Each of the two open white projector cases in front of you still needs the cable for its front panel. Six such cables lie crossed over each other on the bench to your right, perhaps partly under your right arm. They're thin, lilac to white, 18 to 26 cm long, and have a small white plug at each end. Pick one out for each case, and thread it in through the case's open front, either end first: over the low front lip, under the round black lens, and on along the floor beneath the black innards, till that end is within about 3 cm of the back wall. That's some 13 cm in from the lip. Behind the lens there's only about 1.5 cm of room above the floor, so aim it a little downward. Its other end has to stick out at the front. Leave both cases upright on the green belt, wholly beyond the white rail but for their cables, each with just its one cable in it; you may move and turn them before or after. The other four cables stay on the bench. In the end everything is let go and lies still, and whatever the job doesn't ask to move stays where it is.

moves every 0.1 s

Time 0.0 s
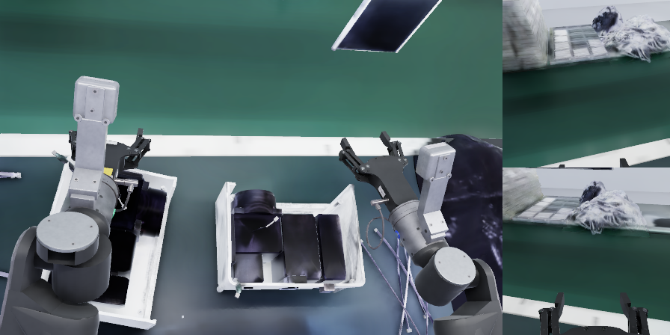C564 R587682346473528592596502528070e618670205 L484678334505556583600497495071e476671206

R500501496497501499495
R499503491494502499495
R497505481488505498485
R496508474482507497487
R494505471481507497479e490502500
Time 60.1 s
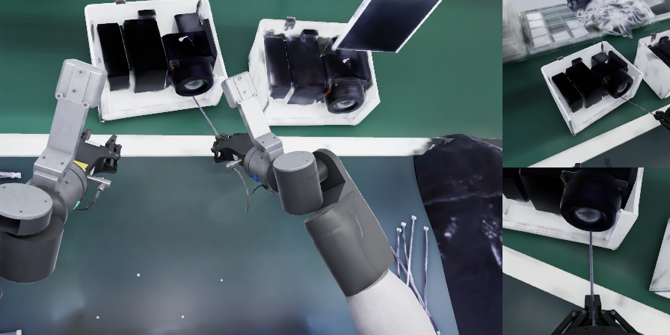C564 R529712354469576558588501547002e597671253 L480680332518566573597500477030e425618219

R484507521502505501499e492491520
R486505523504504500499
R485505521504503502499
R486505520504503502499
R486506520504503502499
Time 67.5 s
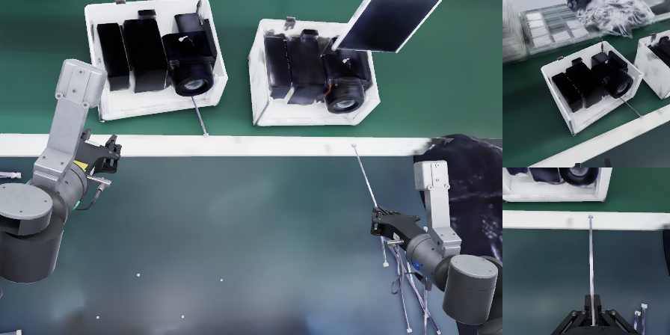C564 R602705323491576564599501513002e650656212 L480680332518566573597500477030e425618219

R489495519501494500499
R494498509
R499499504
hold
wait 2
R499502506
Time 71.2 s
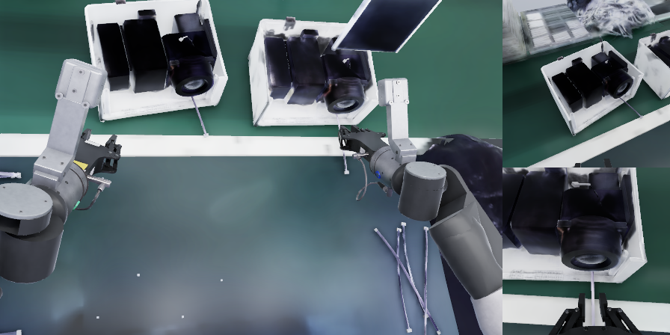C564 R593708363488568572599500516020e643661246 L480680332518566573597500477030e425618219

R510478440504500500519
R510483444504500500523
R507487452502499500513
R506492468501500500511
R505495479501500500506e506494478
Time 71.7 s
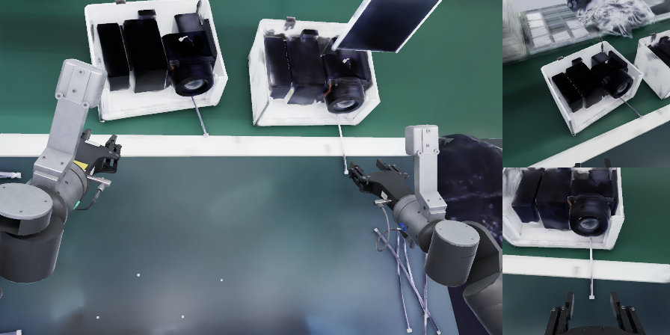C564 R597700341487564576599500517047e653656227 L480680332518566573597500477030e425618219

R503499489e501499487
R501500495
hold
hold
hold
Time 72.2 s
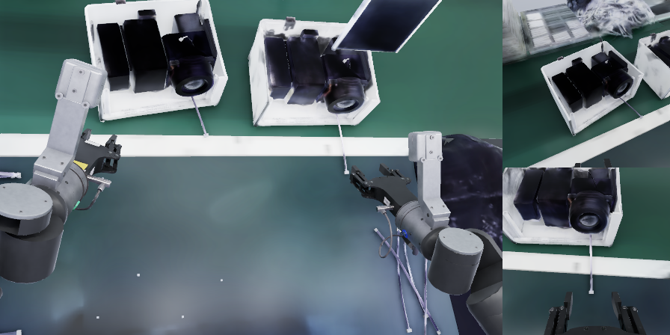C564 R597700340487564576599500517049e654655225 L480680332518566573597500477030e425618219

hold
hold
hold
hold
hold
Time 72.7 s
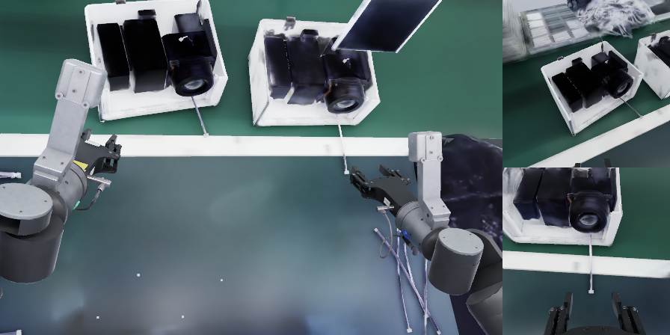C564 R598700340487564576599500517049e654655225 L480680332518566573597500477030e425618219

hold
hold
hold
hold
hold
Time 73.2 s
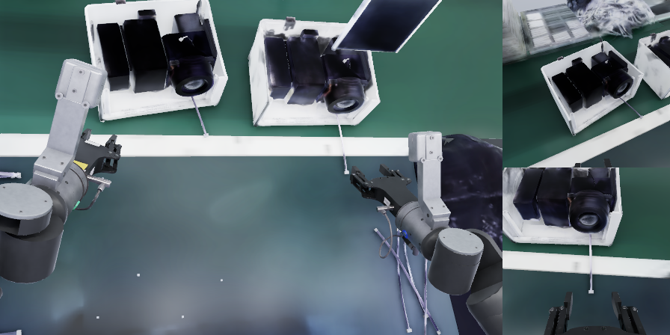C564 R598700340487564576599500517049e654655225 L480680332518566573597500477030e425618219

done
